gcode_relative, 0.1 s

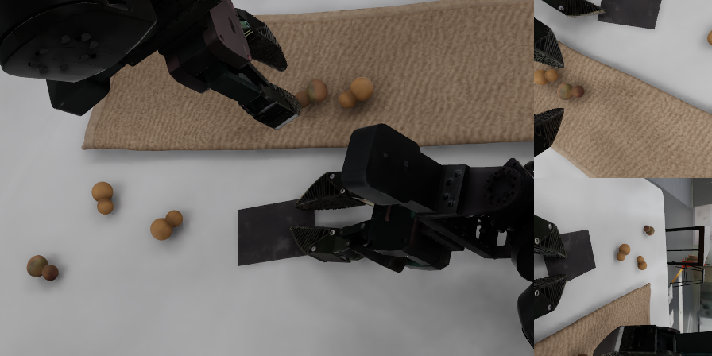R 396 89 10, 13 90 -41, 99 -14 1, 20. L 516 100 60, 15 -18 -97, 91 42 7, 48. Camera 149 -211 710, 35 41 -84, 14 -91 -39

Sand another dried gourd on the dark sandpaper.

T1 G91 G1 X0.0 Y0.0 Z0.0 A0.0 B0.0 C0.0 S19.0
T2 G91 G1 X-6.0 Y5.6 Z6.0 A0.3 B0.8 C1.2 S49.6
